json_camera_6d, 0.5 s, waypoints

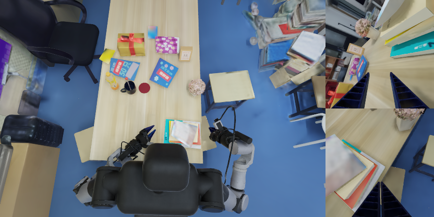R 307 128 1225, -40 -32 86, 85 -48 22, 5. L -59 137 1288, 70 -56 45, 18 74 65, 42. Camera 1370, 0 -30 -95
{"right": {"position": [0.307, 0.128, 1.225], "rotation": [-0.339, -0.819, -0.463, 0.850, -0.477, 0.222], "gripper": 0.005}, "left": {"position": [-0.059, 0.137, 1.288], "rotation": [0.696, 0.368, -0.617, 0.181, 0.741, 0.646], "gripper": 0.042}}

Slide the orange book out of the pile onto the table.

{"right": {"position": [0.307, 0.153, 1.255], "rotation": [-0.405, -0.805, -0.434, 0.791, -0.547, 0.275], "gripper": 0.000}, "left": {"position": [-0.030, 0.150, 1.298], "rotation": [0.610, 0.646, -0.459, -0.062, 0.616, 0.785], "gripper": 0.041}}
